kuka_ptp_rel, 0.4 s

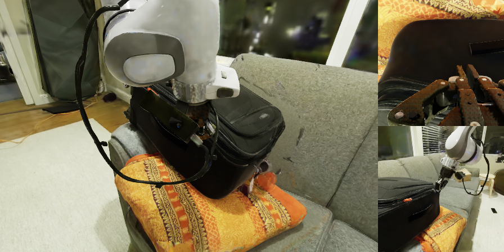R joints -24 32 23 -122 23 170 -30, 645 -7 326, 32 24 -91, -5 97 24, 10. Camera 325 -311 593, 61 63 -47, 73 -68 4

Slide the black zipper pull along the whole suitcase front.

PTP_REL {A1 -4.87, A2 2.57, A3 0.32, A4 2.61, A5 -0.43, A6 -1.80, A7 -4.56}
GRIP(0.5)
